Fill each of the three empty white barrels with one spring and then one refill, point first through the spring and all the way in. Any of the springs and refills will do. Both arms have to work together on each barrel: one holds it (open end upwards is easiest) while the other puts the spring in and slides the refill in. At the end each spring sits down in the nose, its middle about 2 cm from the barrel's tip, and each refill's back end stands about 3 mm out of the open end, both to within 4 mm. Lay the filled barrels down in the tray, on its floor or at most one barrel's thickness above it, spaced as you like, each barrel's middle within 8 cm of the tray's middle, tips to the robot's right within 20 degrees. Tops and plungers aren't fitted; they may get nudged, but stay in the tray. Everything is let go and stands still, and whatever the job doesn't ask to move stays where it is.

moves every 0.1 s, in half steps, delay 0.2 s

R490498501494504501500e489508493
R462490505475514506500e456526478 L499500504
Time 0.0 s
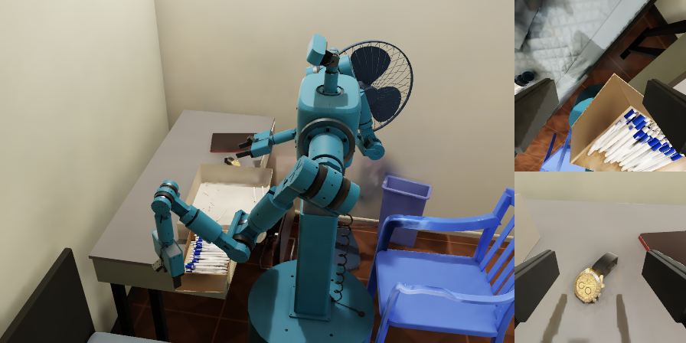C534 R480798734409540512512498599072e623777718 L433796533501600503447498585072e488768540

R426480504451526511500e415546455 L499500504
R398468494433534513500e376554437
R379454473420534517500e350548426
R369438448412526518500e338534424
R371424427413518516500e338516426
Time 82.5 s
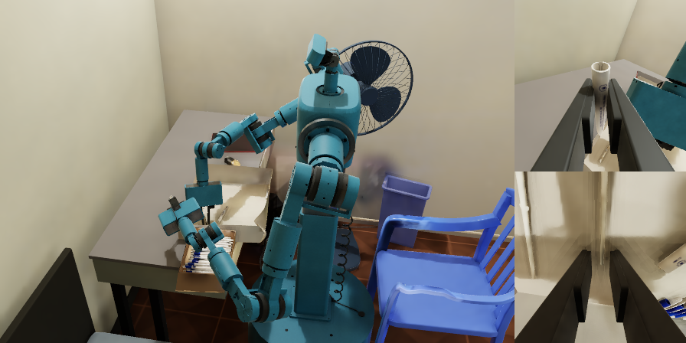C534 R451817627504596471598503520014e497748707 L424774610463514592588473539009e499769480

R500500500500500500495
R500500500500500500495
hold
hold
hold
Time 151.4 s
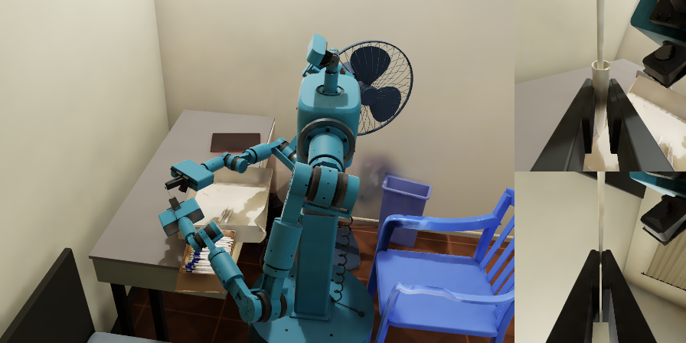C534 R422754603436488424576506435001e530778706 L424774610464514592588473539009e500771482

R505530509
R503516504
hold
hold
hold
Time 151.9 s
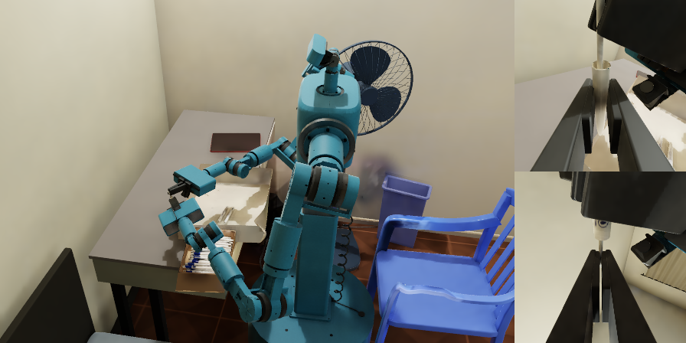C534 R423761605436488424576506435001e531779709 L424774610464514592588473539009e500771482

hold
R500500500500500500513
R500498500500500500513
R500498500500500500506
hold
R507496507
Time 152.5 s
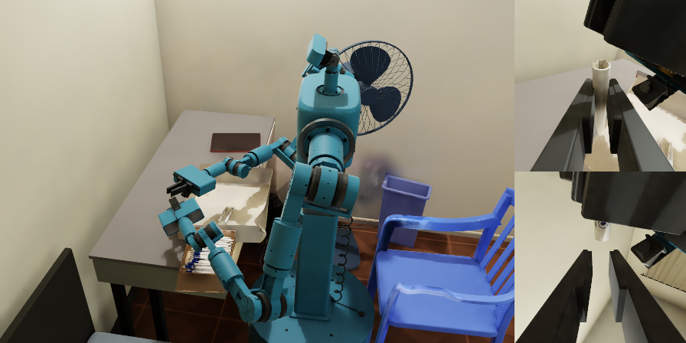C534 R423761605436488424576506435014e532779710 L424774610464514592588473539009e500771482

R512492514
R522482525
R531472534
R524478527
R517486518
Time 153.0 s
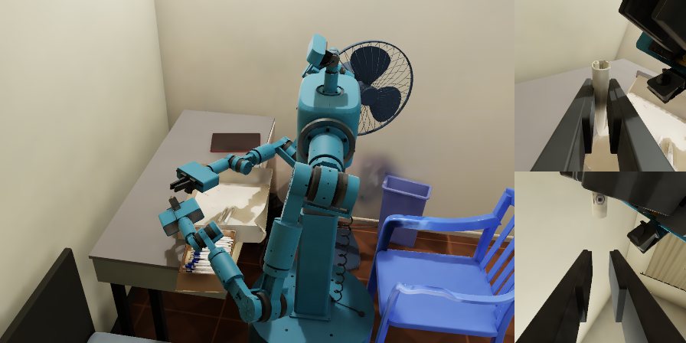C534 R427758608436488424576507435014e534780712 L424774610464514592588473539009e500771482

R507494509
hold
hold
hold
hold
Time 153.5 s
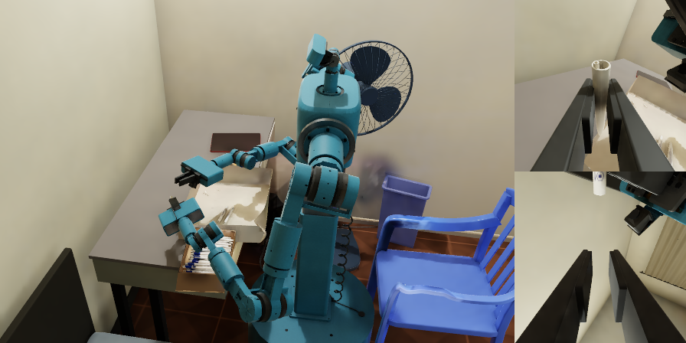C534 R430755612436488424576507435014e538782714 L424774610464514592588473539009e500771482

R501494506506502497500 L504504501499500492491
R500492512509506495500 L511508505500500484491
R500480528517512492500 L522512511499500468491
R501474538526514486500 L532520516495502452491
R497462551532520483500 L541522520494500442491
R494460557540526482500 L548530524492500432491
R478462562539530490500e433468483 L548526526492496432491
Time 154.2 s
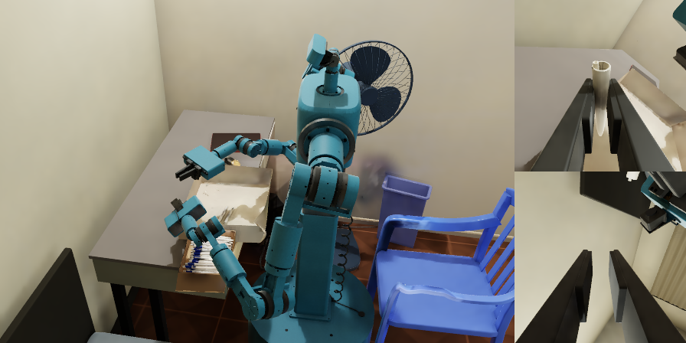C534 R430753620428509431570512429014e539782709 L431779612470528591575448540009e502774487

R466466563540530500500e422460505 L548528524489492433491
R462484574531536502500 L552528525485488434491
R463498582516544502500 L550528527481484436491
R479518584493546495500e509504495 L551528529477478441491
R494530584471548492500e525514505 L552530527474474443491
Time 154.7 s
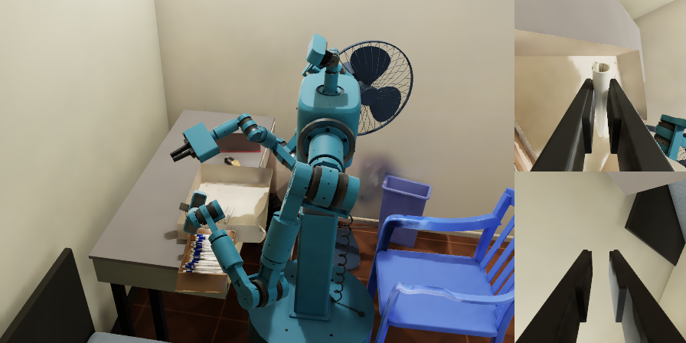C534 R422746640412532466544534417014e528776703 L445788618490552584523419553009e498776501

R498530571471542494500 L556532526471468450491
R500528559473534496500 L553528529466462458491e511512604
R501522538479522497500e506504515 L553528529465460465491e516508613
R501514524490514497500e485498534 L553528529465458467491
R498504514498506500500 L555528529467454466491
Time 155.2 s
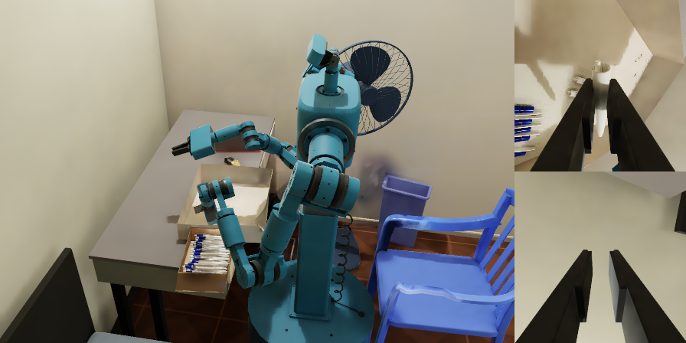C534 R420753659406533494510511401014e534779699 L458797624496578563464440572009e497778524

L555528529469450466491
Re480492527 L557530530475446465491
Re474490534 L557530530479442463491
L552530525481448466491e528492557
L544526522484456474491e515492536
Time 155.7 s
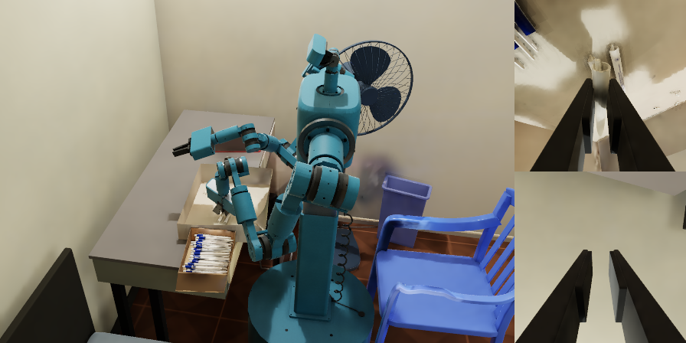C534 R420754661406533497506508400014e531778705 L472806630502593536417481553009e505778550

L522532511492476485491
Re472488534 L509538507499494494491
Re471486536 L502530500
L502518498e490502483
L500508500e486500488
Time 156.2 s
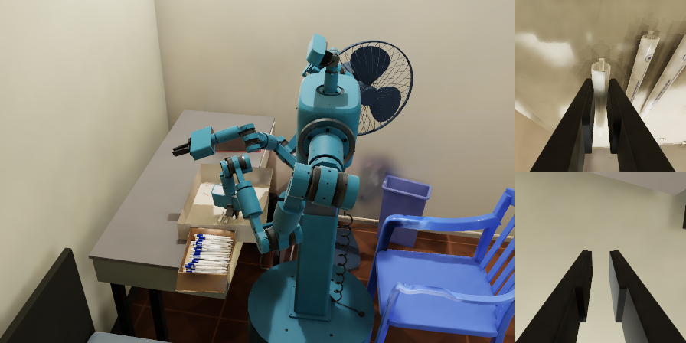C534 R420754661406533497506508400014e528777708 L480814635509595529405500530009e510777558

hold
hold
hold
hold
hold
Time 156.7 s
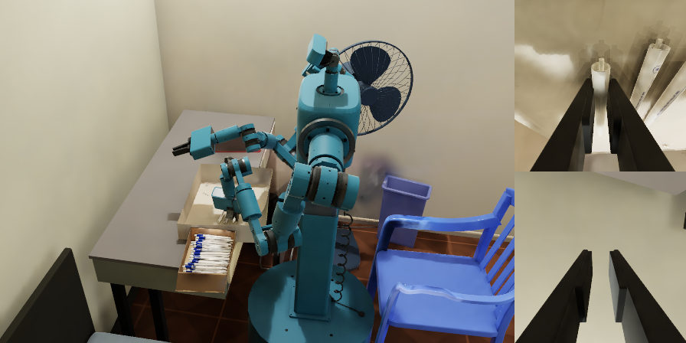C534 R420754661406533497506508400014e527776710 L480817634509595529404500530009e509778556

hold
hold
L500500500500498500514
L500500500500498500508
hold
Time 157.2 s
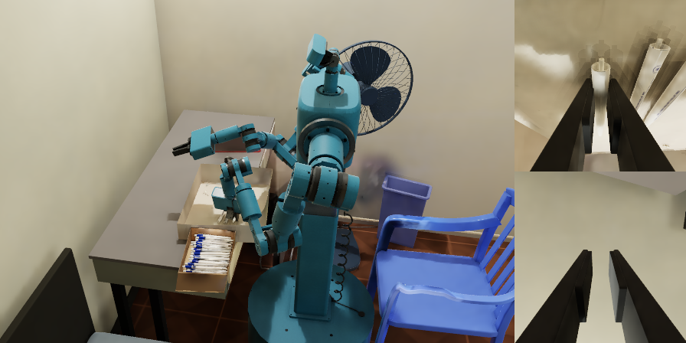C534 R420754661406533497506508400014e527776711 L480817634509595529404500529012e509778556

hold
hold
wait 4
L499488496
L499478492
L496458482
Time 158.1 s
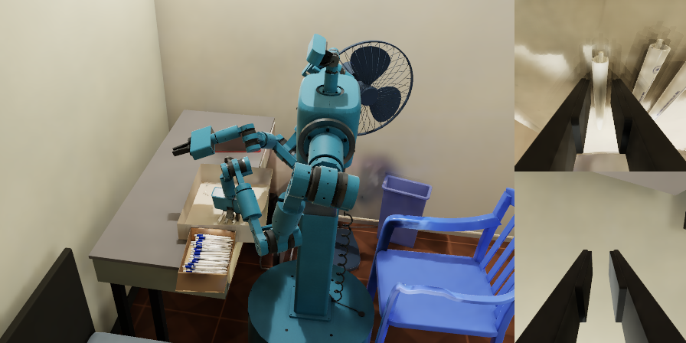C534 R420754661406533497506508400014e527776711 L480816634509595529404500529017e509777556

L492438471
L486422456
L480412442
L480424446
L484436456
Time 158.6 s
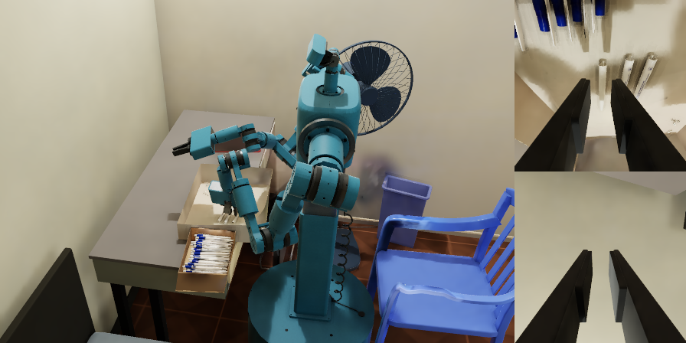C534 R420754661406533497506508400014e527776711 L478801625509596528404501529017e505775556

L490456471
L494474483e477490491
L497488492e482494490
L498498498
hold
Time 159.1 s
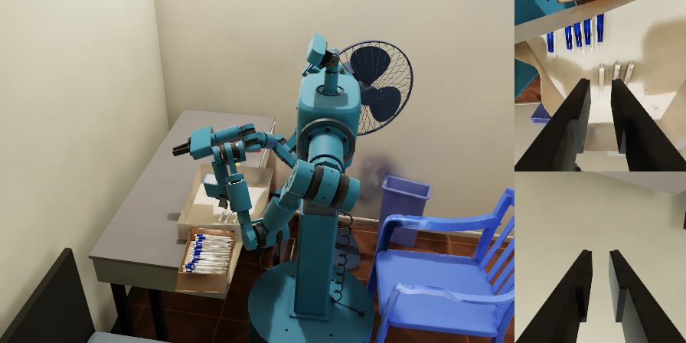C534 R420754661406533497506508400014e527776711 L475788616509595529404500529017e499772556

hold
hold
hold
hold
hold
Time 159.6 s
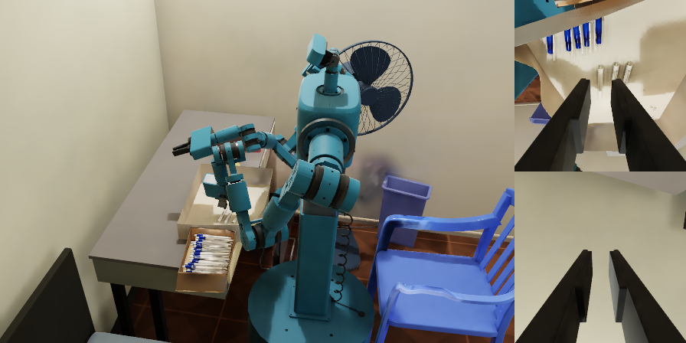C534 R420754661406533497506508400014e527776711 L475788616509595529404500529017e498772556

hold
hold
hold
hold
hold
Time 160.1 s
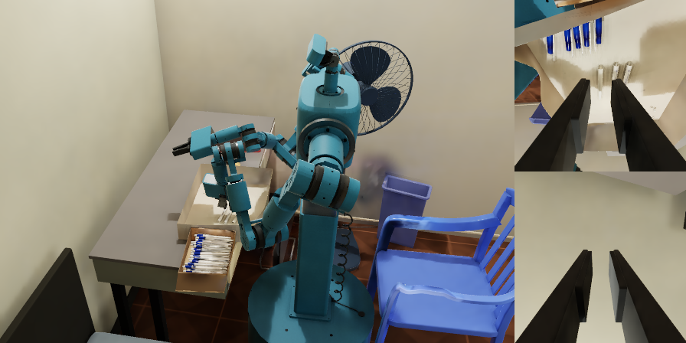C534 R420754661406533497506508400014e527776711 L475788616509595529404500529017e498772556

hold
hold
hold
hold
hold
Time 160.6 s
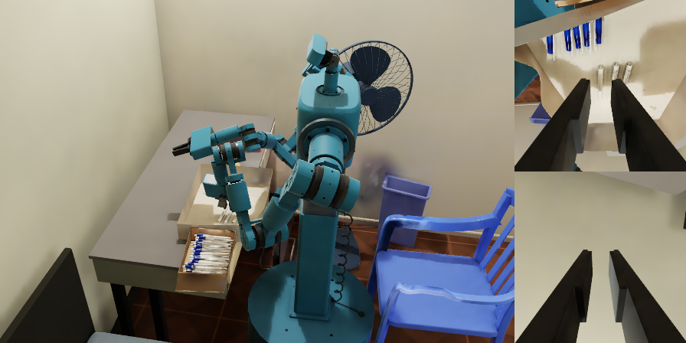C534 R420754661406533497506508400014e527776711 L475788616509595529404500529017e498772556

done
